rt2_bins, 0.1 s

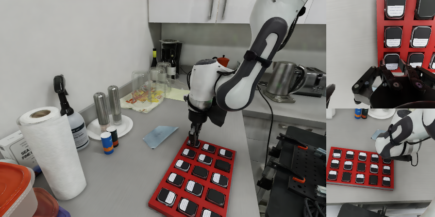R 487 145 34, 0 0 -100, -23 97 0, 41. Camera 248 645 483, 56 -67 -48, -76 -65 2

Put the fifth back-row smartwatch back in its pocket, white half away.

0 128 128 128 128 128 128 252
